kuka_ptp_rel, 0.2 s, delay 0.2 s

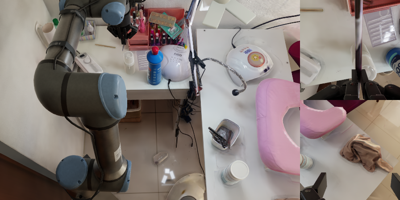R joints -72 -55 -111 -77 81 16, 379 -368 418, 47 -2 -88, -2 -100 1, 88. L joints -46 -109 -86 -84 89 6, 512 600 195, -9 -11 -99, 59 -80 4, 7. Camera 67 -23 1240, 29 30 -91, 72 -70 0

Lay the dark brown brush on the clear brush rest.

L: PTP_REL {A1 -2.61, A2 -1.45, A3 -1.50, A4 3.10, A5 0.28, A6 5.52}
L: GRIP(0.0)
